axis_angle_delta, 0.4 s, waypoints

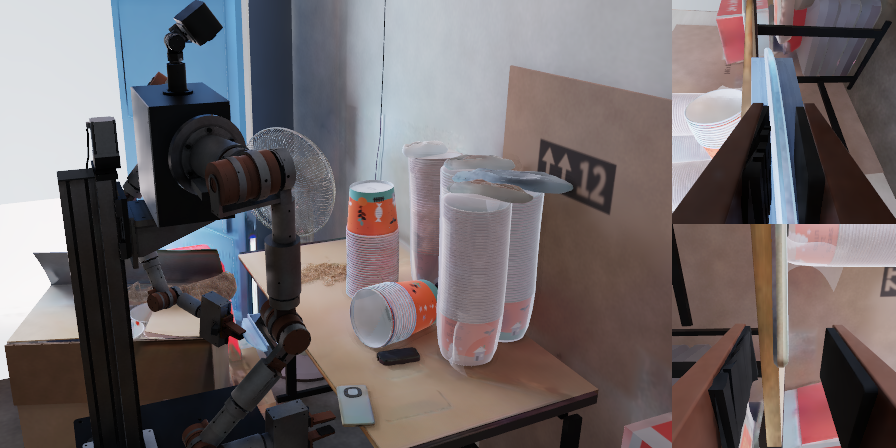R 163 -433 10, 99 13 -2, 2 -4 100, 30. L 104 126 -34, 50 -85 -15, -9 12 -99, 9. Camera -334 -1717 992, 35 87 -34, 93 -37 0

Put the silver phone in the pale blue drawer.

right position: 0.7 -0.1 -0.7; rotation: -0.70 -0.40 0.58 2.3
left position: 0.0 0.0 0.0; rotation: -0.50 0.83 0.22 0.1; gripper: 0.4
